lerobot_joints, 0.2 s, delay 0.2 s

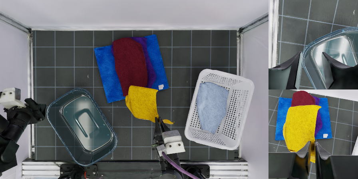R joints 44 80 78 -26 31 13, 345 -82 299, 90 17 -40, 20 -98 2, 9. L joints 16 90 82 -45 4 5, 379 405 192, 59 9 -80, 17 -99 1, 42. Camera 462 1 807, -2 0 -100, 0 -100 0
{"right_j1.pos": 44.4, "right_j2.pos": 79.7, "right_j3.pos": 78.4, "right_j4.pos": -26.4, "right_j5.pos": 30.5, "right_j6.pos": 13.3, "right_grip.pos": 11, "left_j1.pos": 16.0, "left_j2.pos": 89.7, "left_j3.pos": 82.3, "left_j4.pos": -45.4, "left_j5.pos": 4.0, "left_j6.pos": 5.0, "left_grip.pos": 48}

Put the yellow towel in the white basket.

{"right_j1.pos": 36.4, "right_j2.pos": 72.5, "right_j3.pos": 71.9, "right_j4.pos": -24.6, "right_j5.pos": 27.8, "right_j6.pos": 11.8, "right_grip.pos": 0, "left_j1.pos": 16.0, "left_j2.pos": 89.7, "left_j3.pos": 82.3, "left_j4.pos": -45.4, "left_j5.pos": 4.0, "left_j6.pos": 5.0, "left_grip.pos": 50}
